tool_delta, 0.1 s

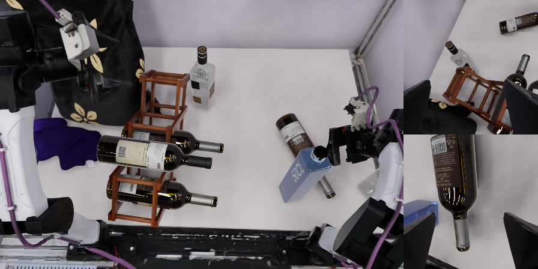R 369 849 374, -34 78 53, 93 21 30, 84. L -177 512 427, 89 24 38, 30 32 -90, 84. Camera 981, -2 89 45, 100 2 0

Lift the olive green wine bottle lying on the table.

R495490519508498496501 L500500500500500500501
